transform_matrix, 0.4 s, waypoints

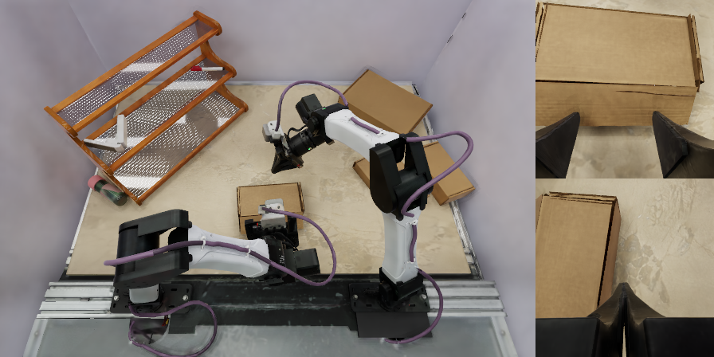R 342 -12 91, -25 81 -53, 97 23 -10, 0. L 179 -5 58, 89 5 -45, 10 -99 9, 75. Camera -114 13 861, 48 -1 -88, 0 -100 1
right matrix: -0.042 0.968 -0.248 0.342 0.540 0.231 0.809 -0.012 0.840 -0.099 -0.533 0.091; gripper: 0.000
left matrix: 0.439 0.098 0.893 0.179 0.123 -0.991 0.049 -0.005 0.890 0.088 -0.447 0.058; gripper: 0.075

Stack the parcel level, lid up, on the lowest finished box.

right matrix: -0.057 0.939 -0.340 0.337 0.675 0.287 0.680 0.000 0.736 -0.190 -0.650 0.052
left matrix: 0.430 0.096 0.898 0.177 0.040 -0.995 0.087 -0.007 0.902 -0.002 -0.432 0.062; gripper: 0.076
